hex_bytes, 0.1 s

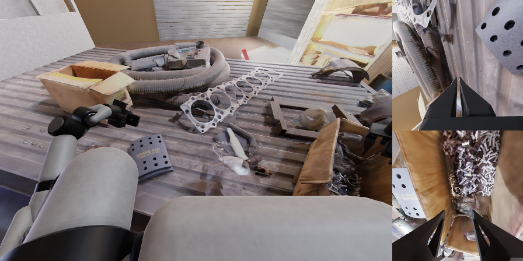R 571 353 233, 14 98 -16, -65 21 73, 52. L -283 391 468, 32 71 63, -32 71 -63, 4. Base. Camera 536, 0 72 70, 100 0 0

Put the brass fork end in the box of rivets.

84289073F7E37E288766E800800800800800800F1C800800800
